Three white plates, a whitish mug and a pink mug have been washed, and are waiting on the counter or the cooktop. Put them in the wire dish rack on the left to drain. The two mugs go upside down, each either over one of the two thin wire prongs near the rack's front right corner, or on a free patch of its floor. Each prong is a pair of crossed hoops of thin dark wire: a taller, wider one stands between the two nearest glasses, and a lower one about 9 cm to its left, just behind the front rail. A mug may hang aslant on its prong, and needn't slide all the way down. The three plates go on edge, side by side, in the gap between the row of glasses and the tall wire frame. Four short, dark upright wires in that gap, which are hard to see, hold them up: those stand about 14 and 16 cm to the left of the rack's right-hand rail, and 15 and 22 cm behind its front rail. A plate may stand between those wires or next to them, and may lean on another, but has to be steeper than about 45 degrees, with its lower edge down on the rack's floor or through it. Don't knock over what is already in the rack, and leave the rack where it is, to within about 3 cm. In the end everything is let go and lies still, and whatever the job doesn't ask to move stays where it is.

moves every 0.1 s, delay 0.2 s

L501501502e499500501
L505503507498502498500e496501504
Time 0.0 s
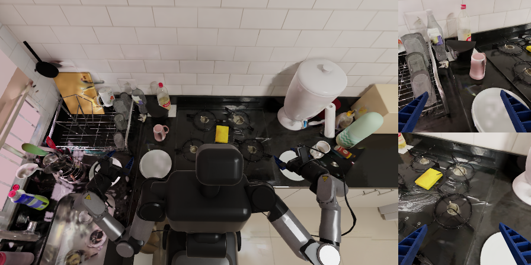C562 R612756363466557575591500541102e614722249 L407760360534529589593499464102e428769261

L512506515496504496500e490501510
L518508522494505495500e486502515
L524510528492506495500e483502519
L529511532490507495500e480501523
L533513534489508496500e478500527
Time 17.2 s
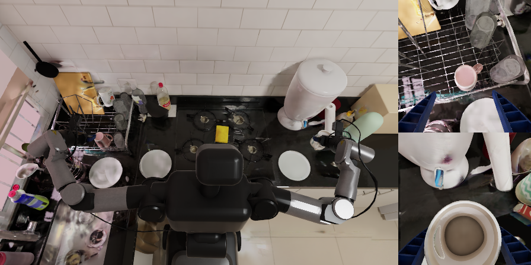C562 R672761388511577563599500483083e635716288 L355757387513581557598500478080e388713299

R500497502
R500497502
R500497501
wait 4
R496501502501499500490e500502500
R485501508502494500490e500505501
R468501517504487501490e500509504
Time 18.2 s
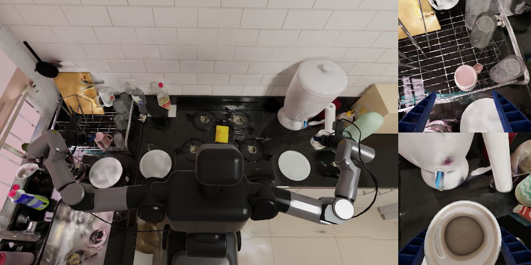C562 R672760388511577563599500484083e635717288 L355757387513581557598500478080e388713299

R450500525506481501490e500513507
R435498530508476501490e500518509
R419493533511471501490e499521513
R406486533514467500490e498523517
R393478529517463500490e497525521
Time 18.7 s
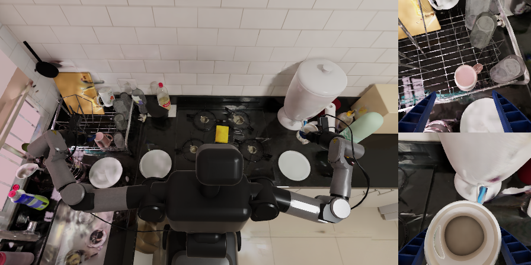C562 R650760399489570571599500515083e635723291 L355757387513581557598500478080e388713299

R383470522521461500490e495525525
R378462512524460500490e493524528
R375456499526459500490e492522532
R376450485528459500490e490520536
R381448471530460500490e488517537
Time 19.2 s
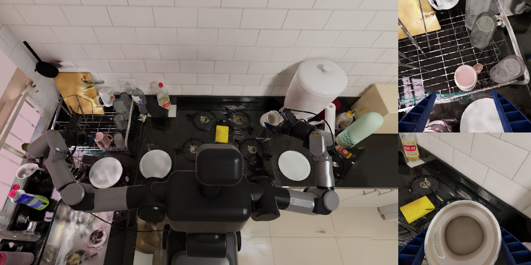C562 R594746411441545567567481572083e633734302 L355757387513581557598500478080e388713299

R390448458530462501490e486513537
R401452447529464501490e485509537
R415457441528467502490e485506535
R430463439525471503490e485503532
R445471442522475503490e486501528
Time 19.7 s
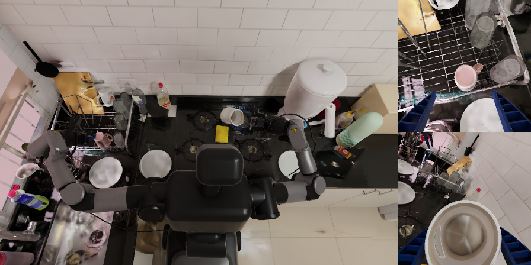C562 R539721393407519530512438577083e627741320 L355757387513581557598500478080e388713299

R459478449518479502490e488500524
R472485461513485502490e490499518
R484492476508491501490e494499511
R493497490503496500490e497499505
R497499497
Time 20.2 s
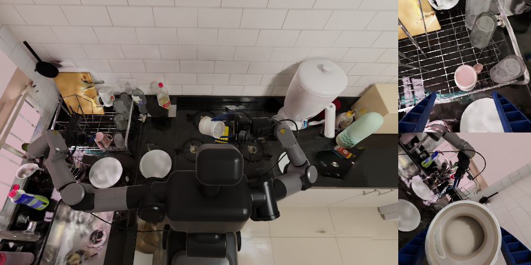C562 R516709369401511499490416553083e622742331 L355757387513581557598500478080e388713299

R498500498
R499501499
hold
L501500500500500500522
L500500500500500500522
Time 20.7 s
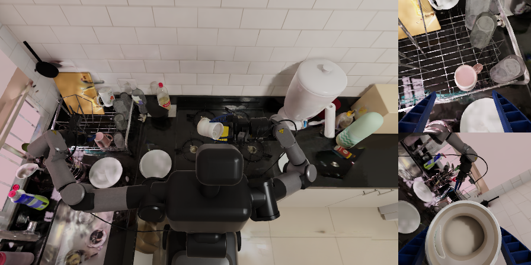C562 R515708368401511498489415552083e621741332 L355757387513581557598500478080e388713299

L500500500500500500513
hold
hold
hold
L504500503501500499500e500501500
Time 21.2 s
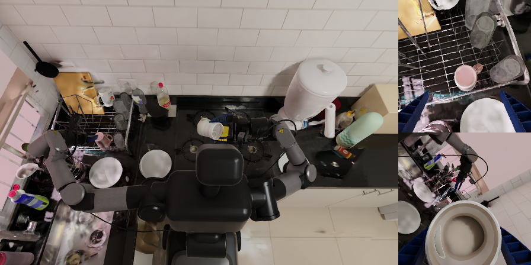C562 R515708368401511497489415552083e621741332 L355757387513581557598500478101e388714299

L516499511503502496500e500502501
L533499520505503491500e500504502
L551498528506504487500e500506502
L568496532506506483500e500508503
L584492532506508478500e500509505
L598488528505508473500e500510505
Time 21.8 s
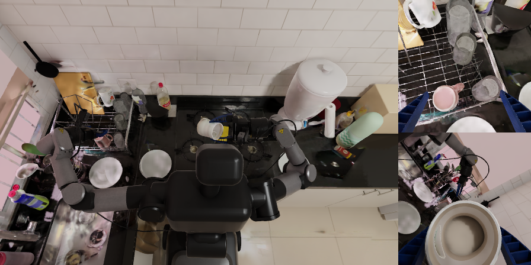C562 R515708368401511497489415552083e621741332 L372756397527573562596488473101e387715299

L608484520502509469500e500512504
L615480509499510466500e500512506
L617474498495510463500e501513506
L614470486489510461500e501513507
L608466476485511461500e501512508
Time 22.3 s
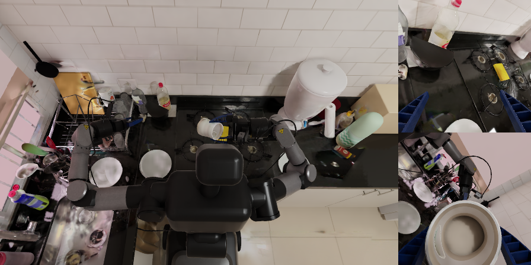C562 R515708368401511497489415552083e621741332 L426747406569544558571441461101e388721302

L599464468481512463500e502512509
L587464462477513465500e502512509
L575464459475513468500e502511509
L563468459473513472500e502509509
L552472461474513476500e502508508
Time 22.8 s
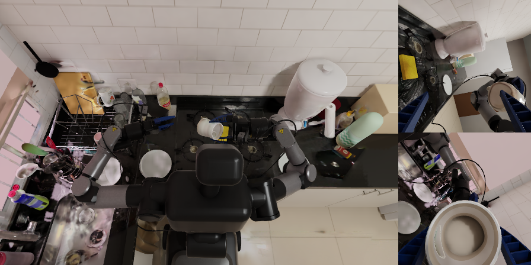C562 R515708368401511497489415552083e621741332 L476728391594503534509402483101e388726306

L541477466476512481500e502507508
L531482471480510486500e502506506
L522487478485507490500e501504504
L512493487491505494500e501503503
L505497495497502498500e501501502
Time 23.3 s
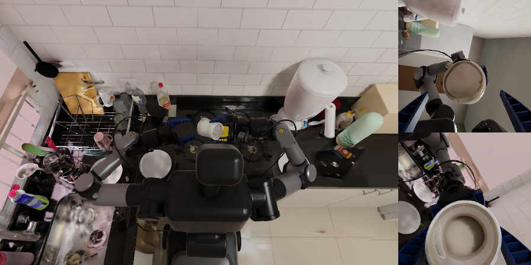C562 R515708368401511497489415552083e621741332 L498716374596480519475407527101e389730309

L501499499
hold
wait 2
L504499501e501503504
L513497506e504507513
L524495509500500499500e507510525
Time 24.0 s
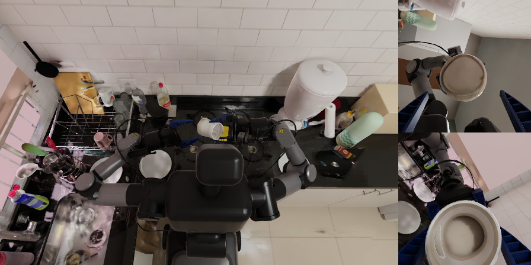C562 R515708368401511497489415552083e621741332 L500715372596478518473409533101e390731311

L531493508e510509531
L532494505e511506531
L524496501e508503523
L511498499e504501510
L503499499
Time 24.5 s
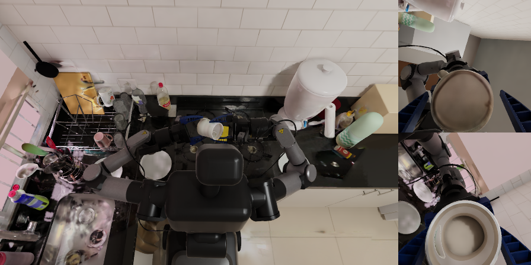C562 R515708368401511497489415552083e621741332 L512713376596477519472410533101e393734321

hold
hold
hold
L500500500500501500460
L500500500500501500460
L500500500500500500472
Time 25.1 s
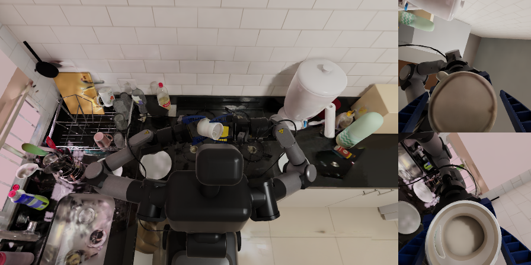C562 R515708368401511497489415552083e621741332 L514712375596477518472410533095e394734323

L500500500500500500483
L500500500500500500482
L500500500500500500483
R500500500500500500520
R500500500500500500520
R500500500500500500516
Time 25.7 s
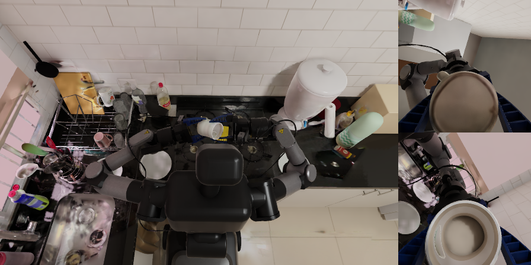C562 R515708368401511497489415552084e621742332 L514712375596477518472410533079e394734324

hold
hold
hold
L499500502500499501490e499498500
L497501508501496501490e499497499
L495504517502492502490e499497498
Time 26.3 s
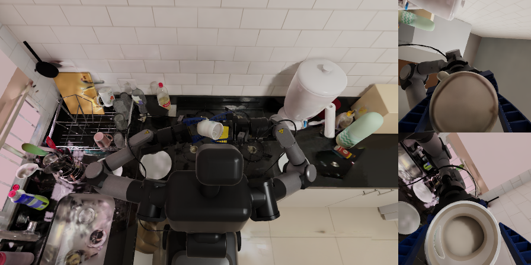C562 R515708368401511497489415552101e621742332 L514712376596477518472410533079e394734324

L492507525502489504490e498497498
L487510531503486506490e497495496
L482511538505482508490e497494495
L476515543505480510490e497493495
L470517544505478512490e496492494
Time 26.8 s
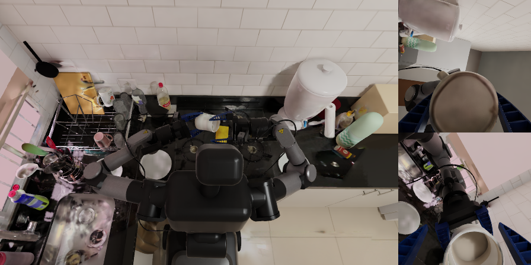C562 R515708368401511497489415552101e621742332 L509716388592483535474406523079e393732322

L463520547504476514490e496491493
L457523545504476517490e496490494
L451525542504475520490e496490493
L444526539502475521490e497490493
L438526533501476523490e497489493
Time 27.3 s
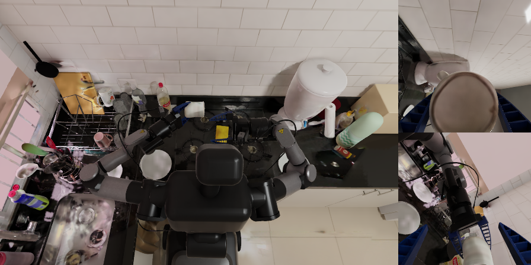C562 R515708368401511497489415552101e621742332 L491727412571500570493400506079e391728319

L433527528500476525490e497488493
L429526521498477527490e497488494
L427525513496478528490e497488493
L425522506495479527490e498488494
L427519498493481527490e498488494
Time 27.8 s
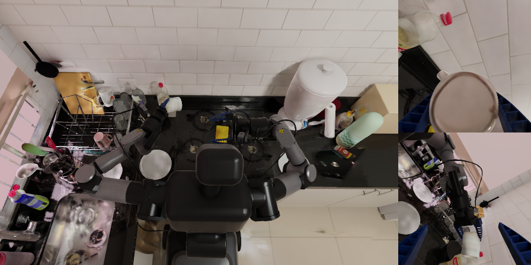C562 R515708368401511497489415552101e621742332 L457742428529524593535407512079e390723316

L429516491492482527490e498488494
L433512486491483526490e499489495
L439509482489485524490e499490496
L446505479489487521490e499490496
L451502478490488519490e500490496
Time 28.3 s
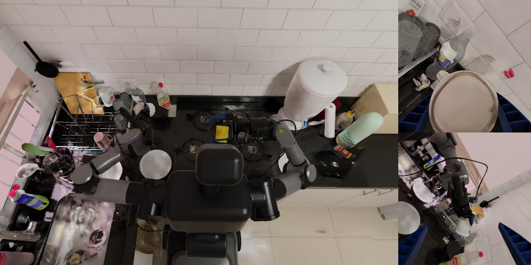C562 R515708368401511497489415552101e621742332 L420752425482540590566437541078e389718313

L458500478490490517490e500491497
L466499480491492514490e500493497
L473497483493493511490e500494498
L481497487495495508490e500496499
L490497493497498505490e500497499
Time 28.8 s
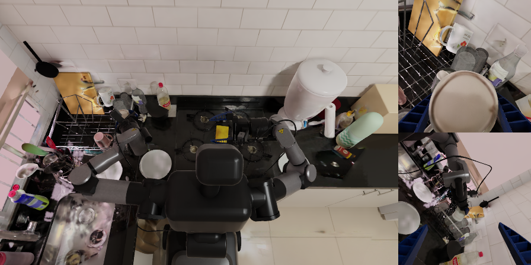C562 R515708368401511497489415552101e621742332 L397754414453545576571468563078e389714312

L496497498e500498500
L499497500
L499497500
L499498500
L499498501
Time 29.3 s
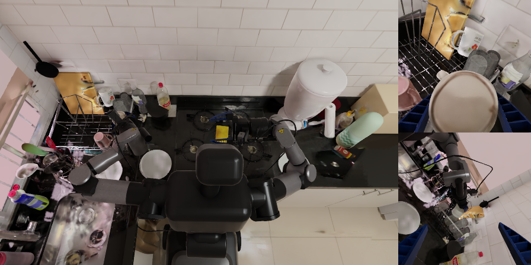C562 R515708368401511497489415552101e621742332 L394754411448545572570475566078e389713312

L500497501
L500498501
hold
hold
hold
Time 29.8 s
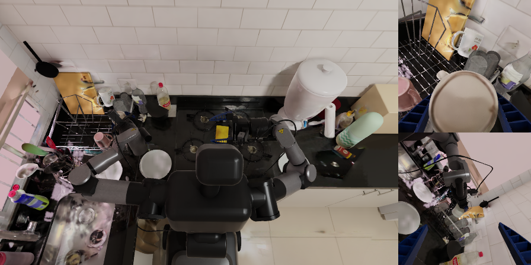C562 R515708368401511497489415552101e621742332 L394753411448545573570475566078e389713312

hold
L495499500499499501490e500501501
L482499501498496501490e500503501
L464499501496491501490e500505502
L449500499494488502490e500507503
L439501495492486501490e500508503
L435504488490484499490e500509503
L434507482490484496490e500509503
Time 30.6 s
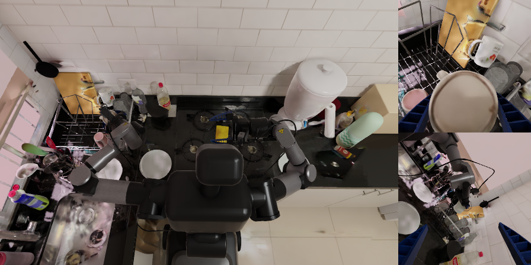C562 R515708368401511497489415552101e621742332 L377753412438548562563483576078e389715312

L439511478490485494490e501509503
L445515474490487492490e501509503
L456518473490489491490e501509504
L466517475492490491490e501507504
L477515481495493492490e501505503
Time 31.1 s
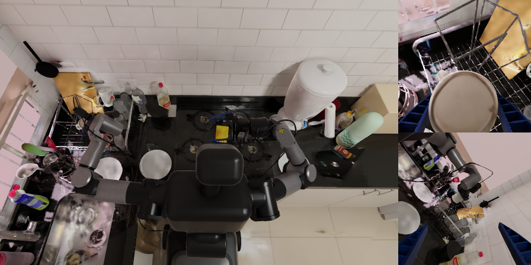C562 R515708368401511497489415552101e621742332 L346758402430563534541497591078e389719314

L487509489497496495490e500503501
L496504495e500502500
L500502499
hold
hold
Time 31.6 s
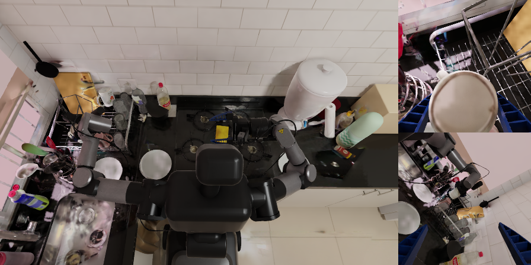C562 R515708368401511497489415552101e621742332 L337763395433571523533500594078e390722316

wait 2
L496517503501500499490e501509502
L488551510e505528509
L487581513e510542516
L495572510498500498490e511535516
L500533505e506516509
L500503504
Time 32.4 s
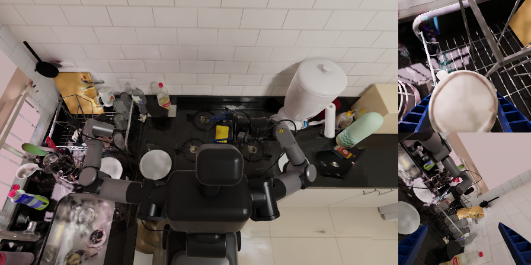C562 R515708368401511497489415552101e621742332 L333784398434571523533500594078e392731318

L500498502
hold
hold
R500500500500500500460 L500501501
R500500500500500500460 L500503501
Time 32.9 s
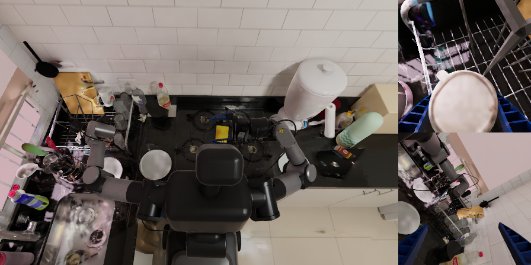C562 R515708368401511497489415552101e621742332 L333789399435572523533500594078e393735320

R500500500500500500460 L500504500
R500500500500500500478 L500504500
R500500500500500500490 L500504500
L500504500
L500504500
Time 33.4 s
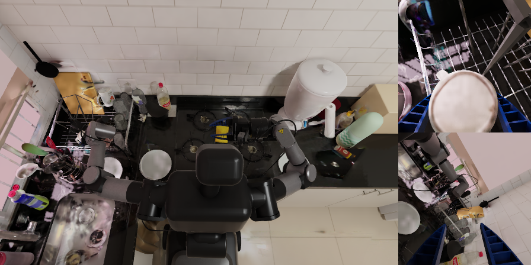C562 R515708368401511497489415552047e621742332 L333790400435572523533500594078e393736321

L500504500
L500505500
L500504499
L500503500
L500502500
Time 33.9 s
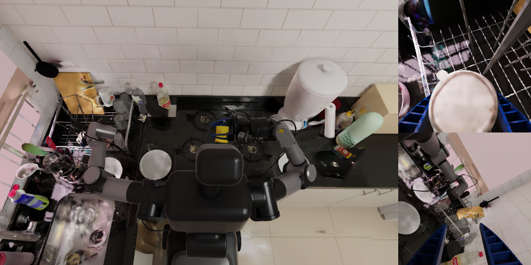C562 R515708368401511497489415552046e621742332 L333792400434572523533500594078e394736321

hold
hold
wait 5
L500501499500500500518
L500501499500500500518
L510490496500500500514
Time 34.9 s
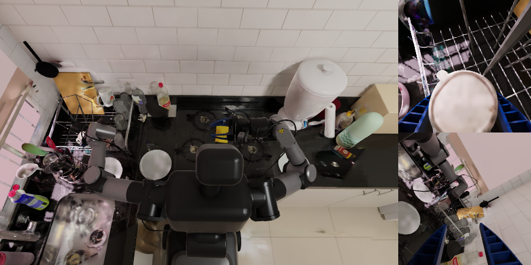C562 R515708368401511497489415552046e621742332 L333792400434572523533500594080e394736320

L520478494
L521471493
L521472493
L512483496
L503493499
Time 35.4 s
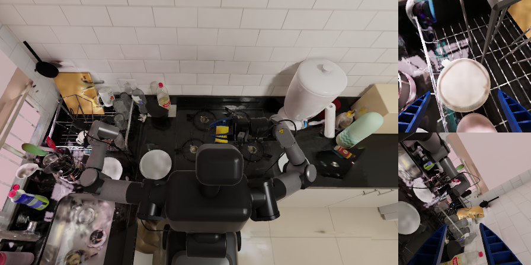C562 R515708368401511497489415552046e621742332 L341785397435572523533499594095e392733317

L499499498
hold
hold
L500498500
hold
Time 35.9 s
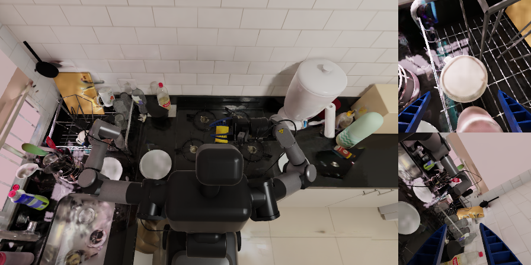C562 R515708368401511497489415552046e621742332 L343782397435572524534500594095e391731316

hold
hold
L500488500500500500460
L500476500500500500460
L499470499500507505464
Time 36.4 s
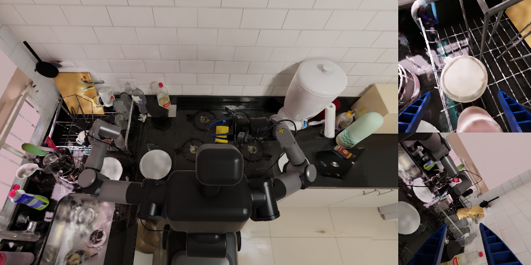C562 R515708368401511497489415552046e621742332 L343781396435572523533500594089e391730315

L499471496500512510483
L499481491499514513494
L499489491500515513500
L499495490499515513500
L498495489499515513500
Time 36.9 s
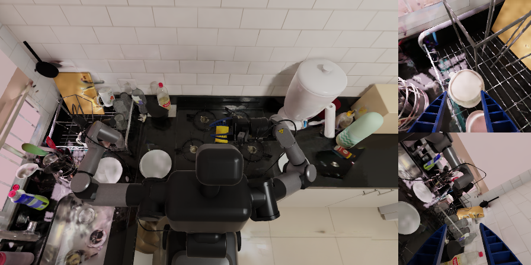C562 R515708368401511497489415552046e621742332 L343768395430562535548504588047e388722306

L499497489499515513500
L498498489500514513500
L499497490500514512500
L499497490499515512500
L499496490499515513500
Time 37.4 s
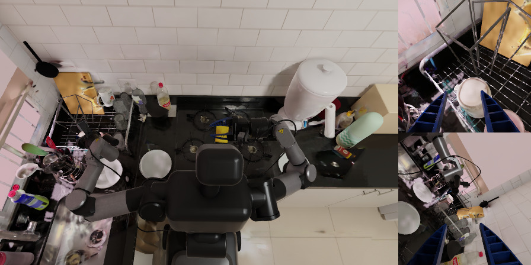C562 R515708368401511497489415552046e621742332 L342765392429544555568518571047e389724289

L499497489500514513500
L499496489500514512500
L499497489500514512500
L497496489500514513500
L497497488499514513500
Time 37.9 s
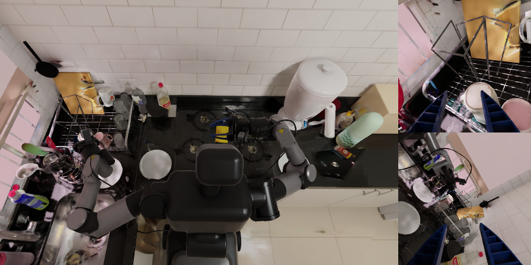C562 R515708368401511497489415552046e621742332 L343761388439528575579536551047e393729273

L497496489500514513500
L497496489500513513500
L497496489500513512500
L497494491500514512500
L496494490500514513500
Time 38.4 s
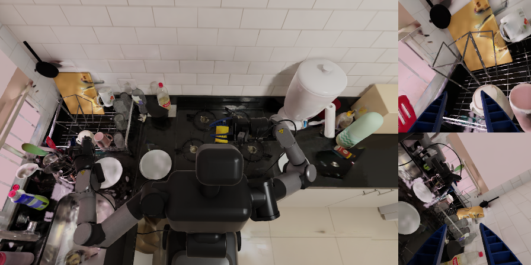C562 R515708368401511497489415552046e621742332 L343759384457515589579555529047e400736263

L497494490501514513500
L497494491501514512500
L497494491501514512500
L497496494501507508500
L497499498
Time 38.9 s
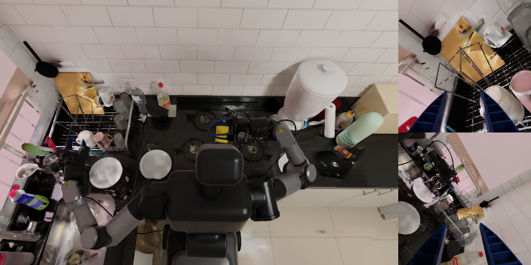C562 R515708368401511497489415552046e621742332 L343756380481507598569572508047e403744263

hold
hold
hold
L507506498499502502500e502501498
L526519494495507507500e509506492
L552536487491514512500e519512484
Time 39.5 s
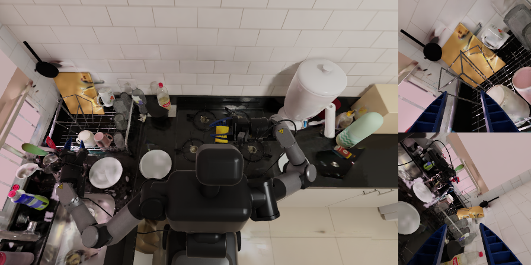C562 R515708368401511497489415552046e621742332 L343755379484506599565575506047e403746264

L574548478489520518500e528517478
L590556470489524522500e537519474
L599558462489527524500e544519473
L602556456490528524500e548517475
L596550454491528523500e549514478
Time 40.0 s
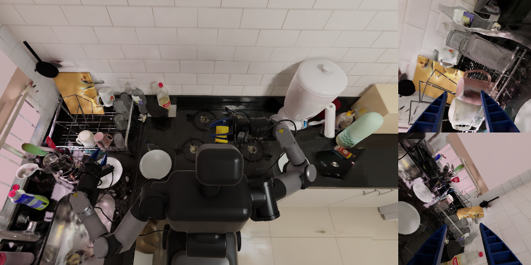C562 R515708368401511497489415552046e621742332 L377777368512522597535591475047e415752255

L586543455492526520500e547510483
L570533460494522517500e542507487
L552523468496517513500e534504491
L531513481498510507500e521502495
L512505492499503502500e509500498
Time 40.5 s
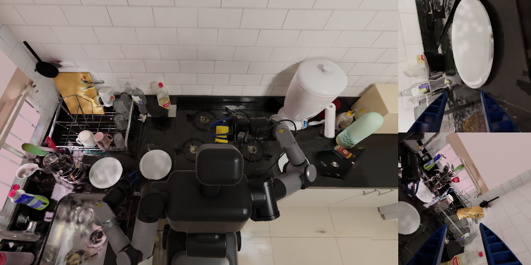C562 R515708368401511497489415552046e621742332 L420800346541544580483590459047e437759246

L503501498
hold
hold
hold
L503507502e501503502
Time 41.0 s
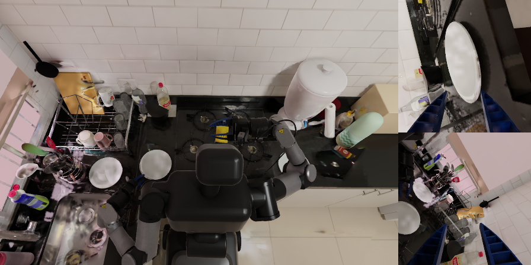C562 R515708368401511497489415552046e621742332 L425802342543547577477588459047e442759245

L509518509e504509506
L511520512e504511508
L507510507e502507505
L501502502
hold
hold
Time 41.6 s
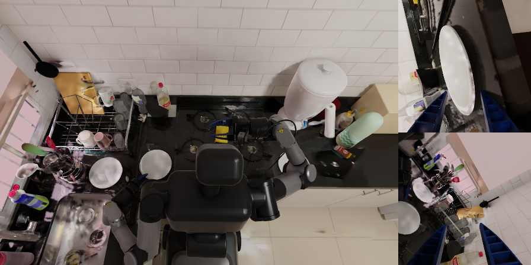C562 R515708368401511497489415552046e621742332 L428807345544547577477588459047e443762246

hold
L502501505e499502502
L507502514e499505505
L510502517e499506506
L507501509e499504503
L502501502
hold
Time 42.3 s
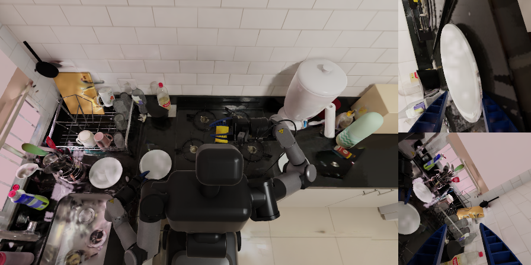C562 R515708368401511497489415552046e621742332 L430808350543547577477588459045e443763248

hold
hold
L501501499500500500460
L501501499500500500460
L501499500500500500468e490490494
L500499500500500500487e487487493
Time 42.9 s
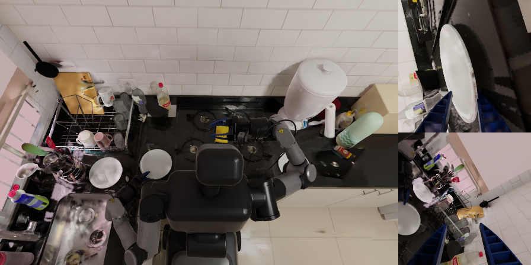C562 R515708368401511497489415552046e621742332 L431808350543547577477588459023e443763248

hold
hold
L500489500
L500477500e485479489
L499459501e482471485
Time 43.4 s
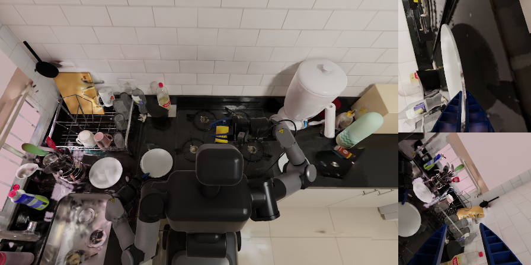C562 R515708368401511497489415552046e621742332 L431807350544547577477588459005e440760246

L500449499
L495443507500499499498
L491445514499498498498
L482452526499495495498
L476460534498493493498
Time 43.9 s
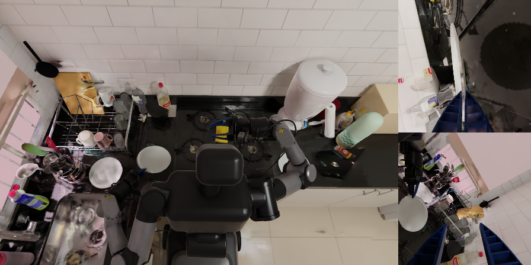C562 R515708368401511497489415552046e621742332 L429785351543548577479588457003e432749242

L472463539497492492498
L473464541497492492498
L473465541497491492498
L473465541497491492498
L472465541497492492498
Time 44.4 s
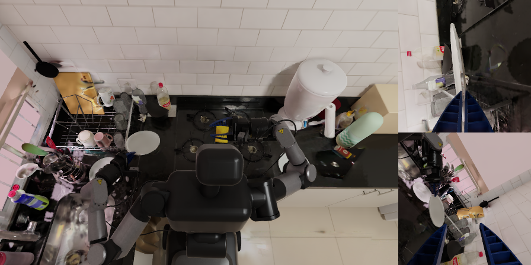C562 R515708368401511497489415552046e621742332 L416766368538548579497586449003e412739251

L472465542497492491498
L473465542497492491498
L473465542497491492498
L473465542497491492498
L473466542497492491498
